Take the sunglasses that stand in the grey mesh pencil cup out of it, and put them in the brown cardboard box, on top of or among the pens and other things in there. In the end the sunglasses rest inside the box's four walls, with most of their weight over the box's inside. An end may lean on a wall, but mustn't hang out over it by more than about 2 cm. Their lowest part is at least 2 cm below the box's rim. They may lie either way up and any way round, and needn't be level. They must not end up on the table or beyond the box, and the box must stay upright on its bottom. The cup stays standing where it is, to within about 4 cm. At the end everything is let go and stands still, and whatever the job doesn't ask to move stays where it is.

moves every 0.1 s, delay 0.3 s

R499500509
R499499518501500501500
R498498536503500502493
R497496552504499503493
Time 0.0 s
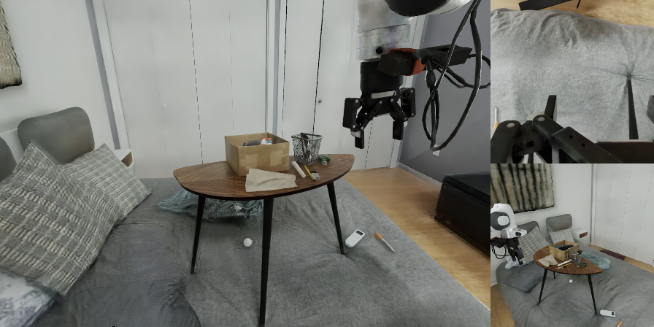C518 R565534386510599502404511475088e639451297

R495495569504499504489
R494495580504499504494
R493495587504499504489
R491495590504498504493
R490496591504498504489
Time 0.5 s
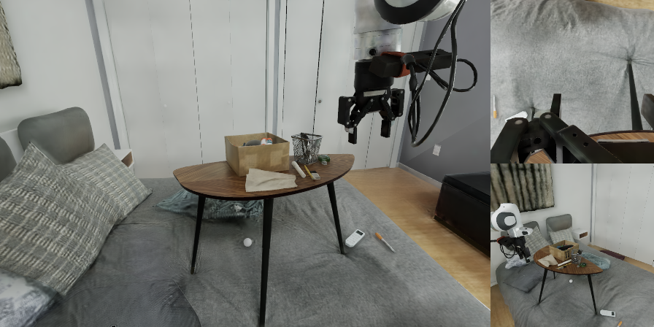C518 R565534400506600507403508476078e635449302

R490495591505498504494
R490495591505498504489
R490495591505498504494
R490495592505498504487
R490496593506498504492
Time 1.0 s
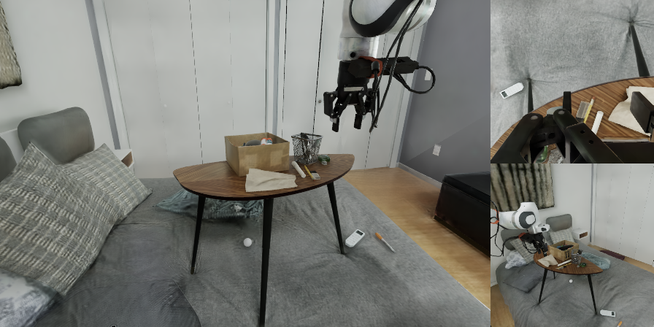C518 R563532431499599514403503477062e627446321

R490499594507498505483
R490502594508498506489
R491507593507498505492
R491511592505498504500
R490515584504498503500
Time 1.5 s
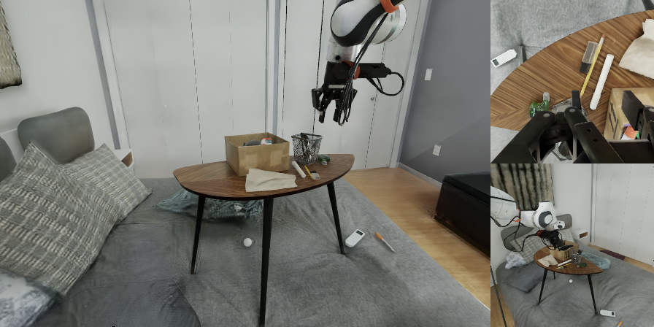C518 R560531462492597522403498476042e621449342

R489518578504498503500
R489519565503498503500
R491518554503498503500
R492513540502498502500
R494508530502499502500
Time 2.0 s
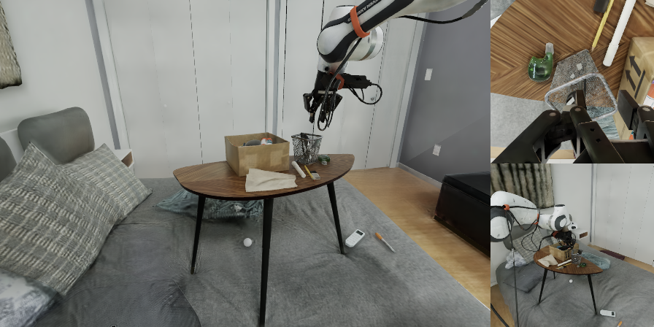C518 R559536490488595529403495475038e616457362

R495502520
R496499513
R498497508
R498497506
R499498505
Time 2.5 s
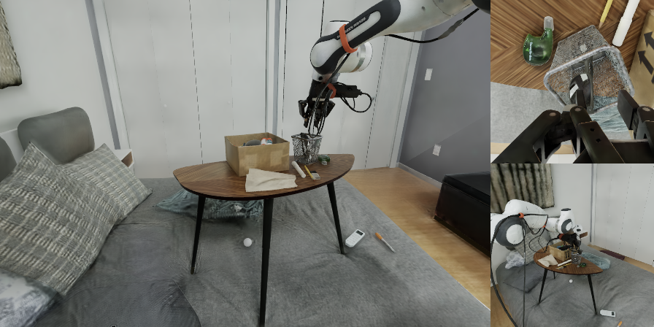C518 R557542501486594531403494475038e613464372

R499499505
R499500504
R499500503
hold
hold
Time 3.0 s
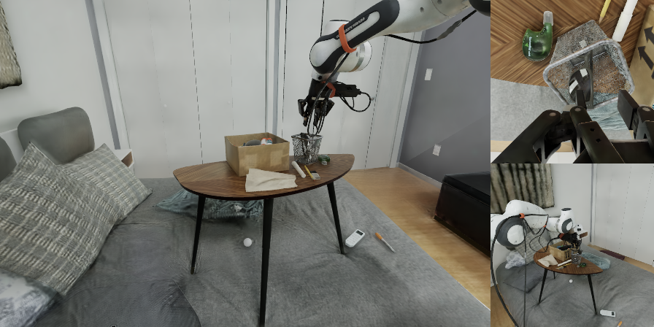C518 R557541503486594531403494475038e613465373

hold
hold
hold
hold
hold
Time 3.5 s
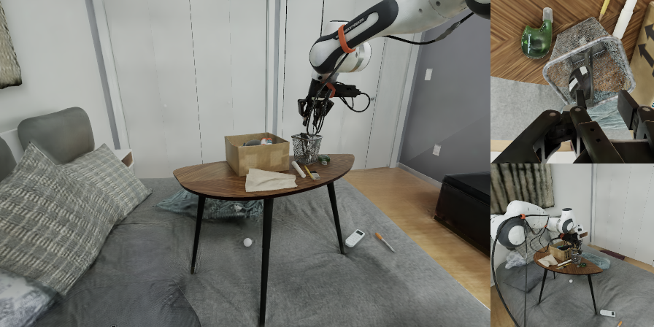C518 R556541503485594531404493474038e613466374

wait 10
R501511504500504500500
R502522509500509500500
R502531513500511500500
R500536517501511500500
R497535519502508500500
R496531520503505499500
R496527520503503499500
R497522519503502499500
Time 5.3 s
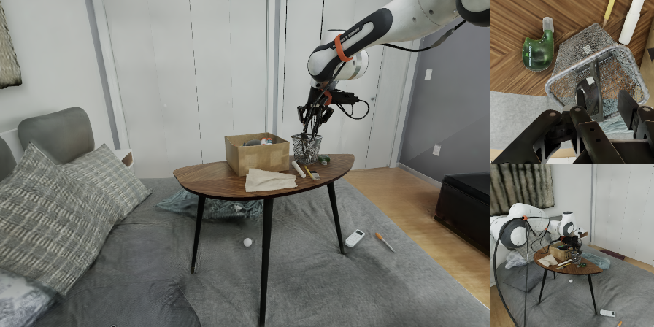C518 R557549504487595530402493482038e611468376

R498516517503502499500
R498512515504502499500
R498510514504502499500
R498507512504502499500
R501505509503502500495
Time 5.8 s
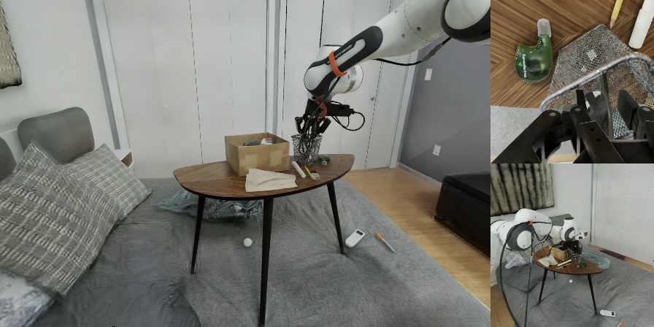C518 R556558508488595529402493484038e609473380

R503503506503502500495
R504501505503501500500
R505501503503501500488
R506501500503501500488
R507502499503501500478
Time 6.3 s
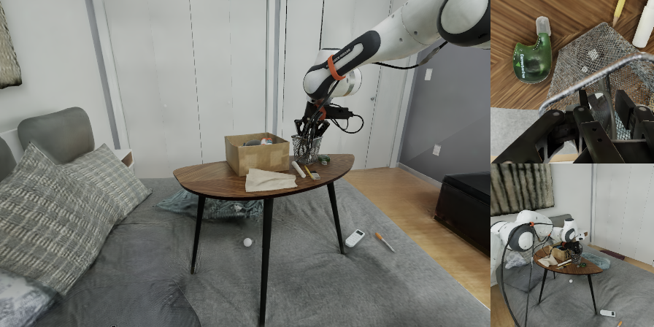C518 R556560509488595530401493485033e608474381

R507502498503501499487
R507502497502501499480
R507503496502501499489
R506504495501501499492
R505503495501501499494
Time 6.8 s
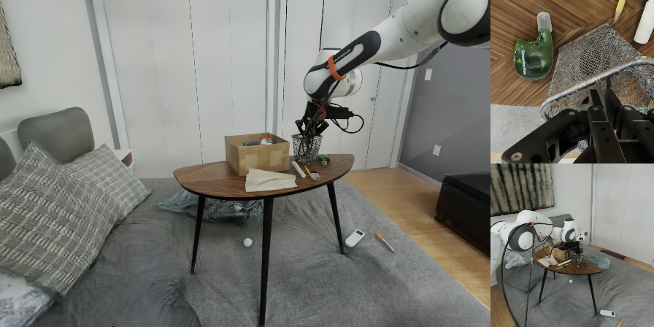C518 R557560510488594531401493485010e609474381

R505503495501501499494
R505503495501501499494
R504503495
R503504496
R502504496
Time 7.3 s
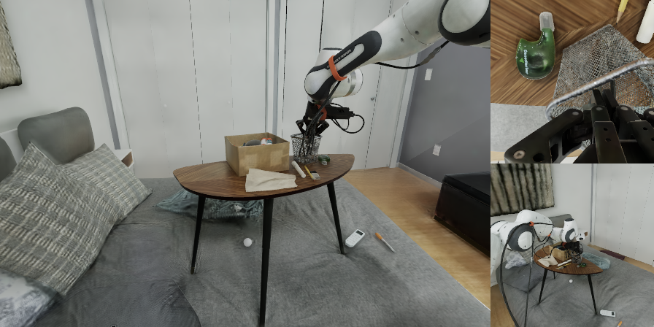C518 R557559510489594532401493485006e609473381

R501504497
R500504498
R500504499
R500504499
R500504499
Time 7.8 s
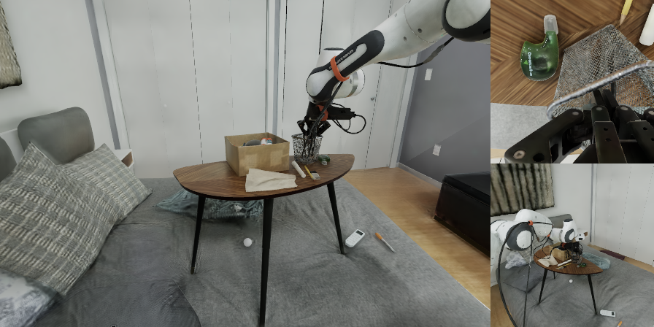C518 R558559509490594533401494486006e609472379

R500503499
R500503499
R500503499
R499503499
R499496499
R499489499
R500475499
R500461499499501501495
R499440500498502502495
R498425502498503502495
R492417502497504503495
R487416502497504504495
R476435499492512509495
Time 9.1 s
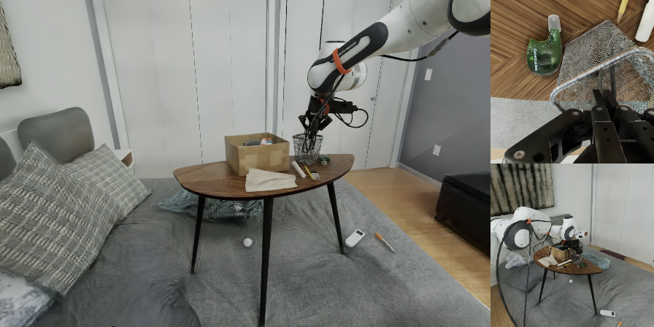C518 R560552508490594532401494487006e610470378

R467454496488519514495
R457476494485524517495
R449491495484527518495
R444501496483528519495
R441504496482529519495
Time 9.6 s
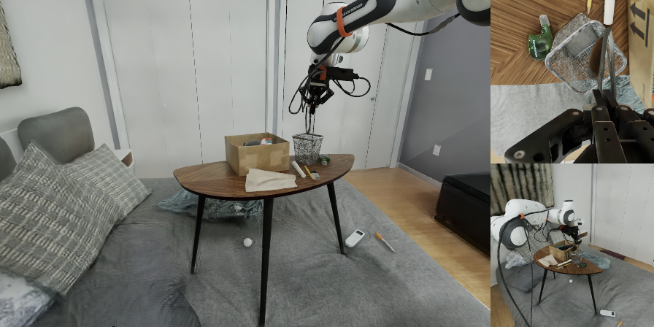C518 R557529504488596526401487503006e611468376

R440504496482529519495
R440501496482529520495
R439500497482529520495
R440500497482529520495
R444501497482529520495
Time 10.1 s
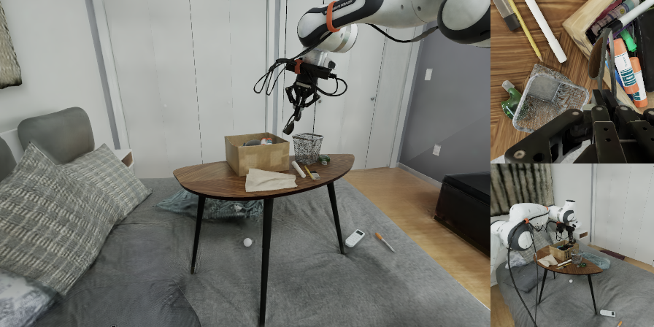C518 R541531498475596511415473544006e607474380

R448503498482529520495
R451509500484526518495
R453516499486524516495
R459520499488520514495
R464521498490517512495
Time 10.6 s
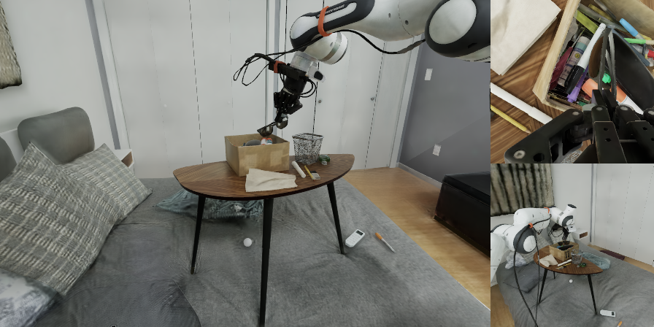C518 R524535494457590502445472579006e604479383

R473514500492512510495
R480507501495509508495
R485498504497506506495
R488493504499504505495
R488490505500502505495
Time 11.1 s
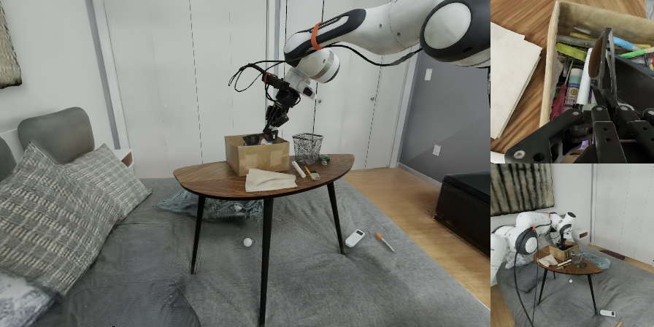C518 R513546492447585500468480593006e602481384

R488490505501501505495
R489490505501501505495
R489490504501501504495
R491492504501500503495
R493494503
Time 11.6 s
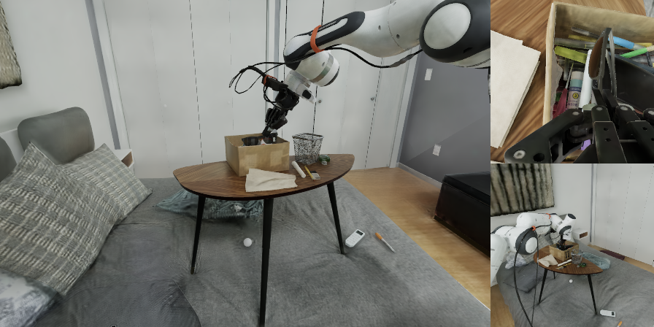C518 R513547492446584500472482594006e602481384

R496495503
R498497504
R500499504
R501501503
R500503502
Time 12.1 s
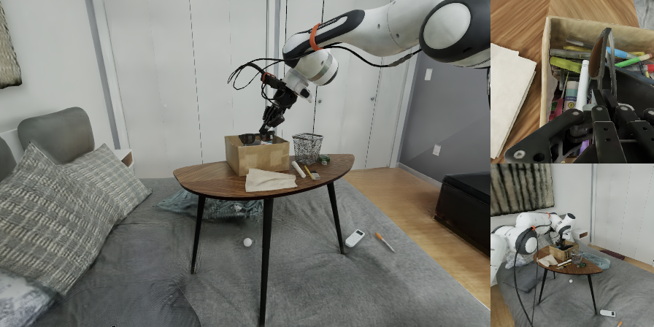C518 R510544492443582501473481594006e602481384

R500503501
R500502500
hold
hold
R501499498
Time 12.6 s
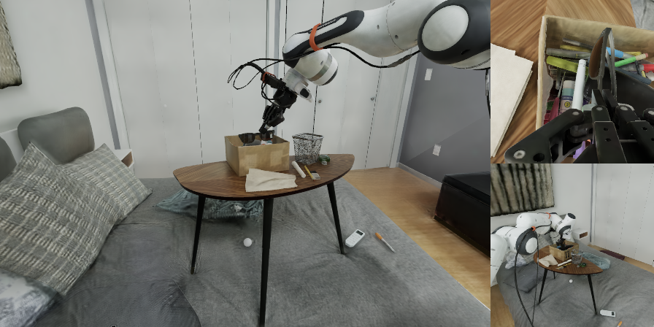C518 R510544493443582501473480594006e601482385

R501499498
R501500498
hold
hold
hold
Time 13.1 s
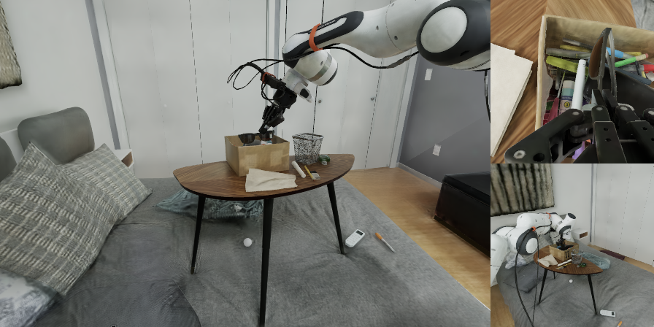C518 R510544493443582501473480594006e601482385

R501503499
R501506499
R501507499
R501510499
R501511499
R501510499
R501511500
R501511500
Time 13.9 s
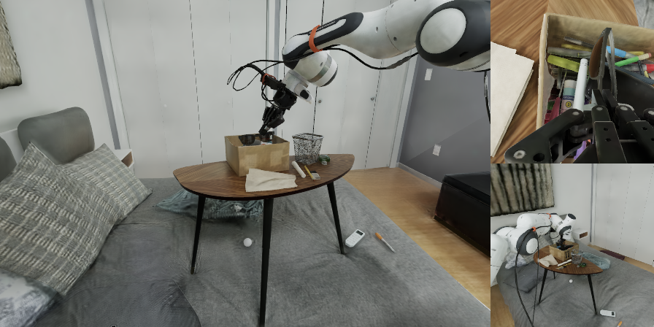C518 R510546493443582500472480594006e601483385

R501511500
R501511500
R501512501
R501511501
R501511501
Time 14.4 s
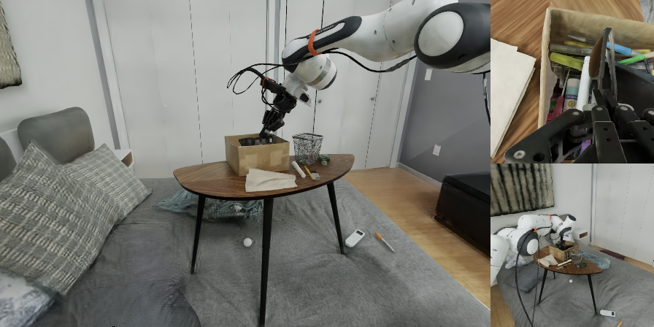C518 R510549493443582499471481594006e601484386

R500512501
R500511501
R500508501
R500505501
R500504500
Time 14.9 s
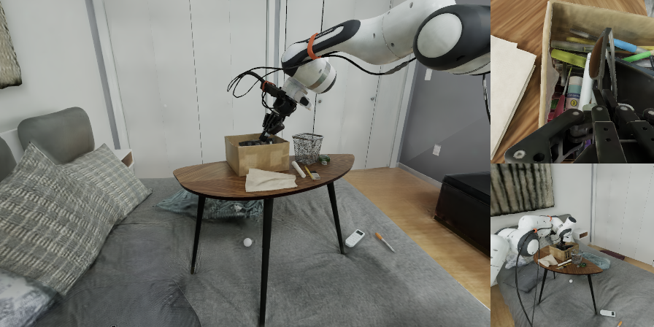C518 R510552493443582499471481594006e601484386

R500504500
R501504499
R500500500
R500500500
hold
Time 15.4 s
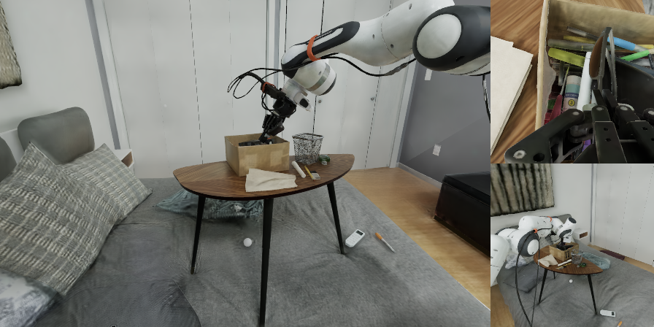C518 R510553494443582500472480594005e601485386

hold
R501499500500500500515
R501498500500500500515
R501497500500500500514
R502496500
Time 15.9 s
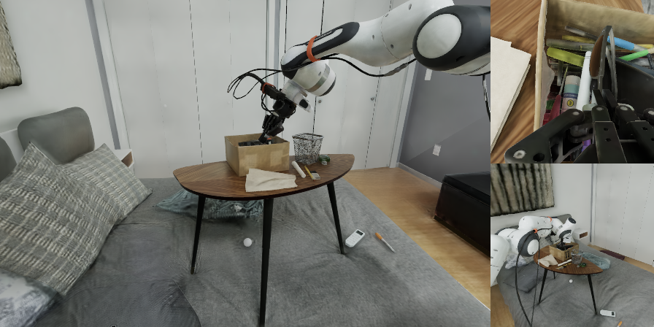C518 R510553494443582501473480594006e600485386

R505488500
R508481500
R514466500500500500514
R520454499500500500514
R523446496499499499540
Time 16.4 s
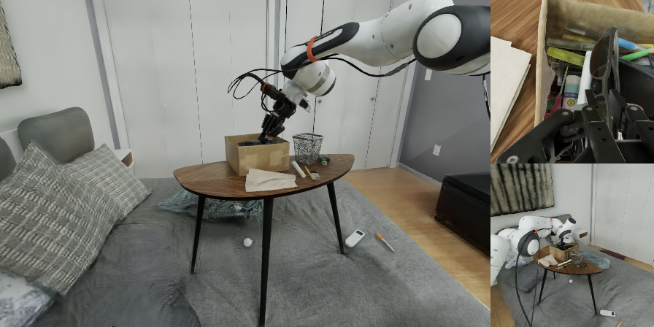C518 R510553494443582501473480594020e601484386

R524443495498499499540
R522449495498499499540
R519457496498500498540
R514470497497501498537
R511479498497501498528
